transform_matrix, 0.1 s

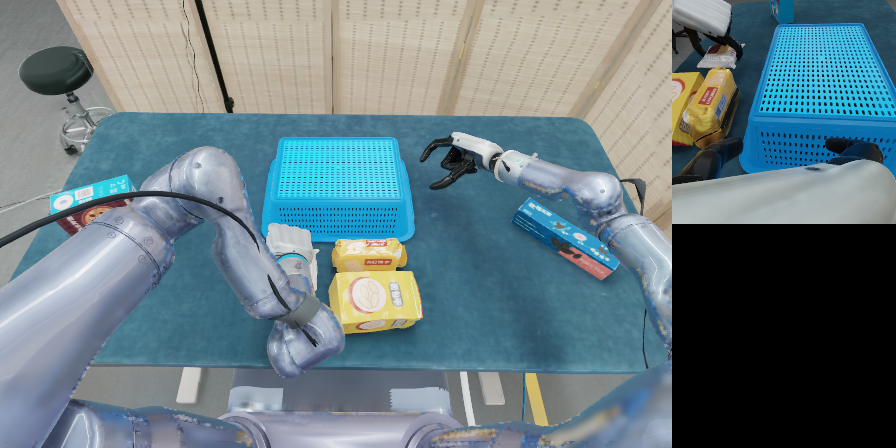R 539 -176 133, -15 86 -50, 99 14 -6, 73, tips -7 85 130, -16 145 142, -21 81 86, -34 82 69, -52 82 66. L 343 98 51, -3 6 -100, 100 5 -3, 64, tips -6 84 129, 8 138 145, 16 75 90, 28 82 72, 46 81 66. Camera -4 -2 704, 58 2 -82, 4 -100 0
right matrix: -0.018 0.989 -0.149 0.539 0.498 0.139 0.856 -0.176 0.867 -0.059 -0.495 0.133; gripper: 0.073; thumb: -0.007 0.085 0.130; index: -0.016 0.145 0.142; middle: -0.021 0.081 0.086; ring: -0.034 0.082 0.069; little: -0.052 0.082 0.066
left matrix: -0.052 0.998 -0.030 0.343 0.997 0.054 0.059 0.098 0.061 -0.027 -0.998 0.051; gripper: 0.064; thumb: -0.006 0.084 0.129; index: 0.008 0.138 0.145; middle: 0.016 0.075 0.090; ring: 0.028 0.082 0.072; little: 0.046 0.081 0.066

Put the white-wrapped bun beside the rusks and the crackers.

right matrix: -0.018 0.989 -0.149 0.539 0.499 0.138 0.856 -0.176 0.867 -0.059 -0.495 0.133; gripper: 0.080; thumb: -0.007 0.085 0.129; index: -0.016 0.144 0.142
left matrix: -0.043 0.999 -0.021 0.340 0.998 0.044 0.054 0.087 0.055 -0.019 -0.998 0.040; gripper: 0.061; thumb: -0.006 0.083 0.130
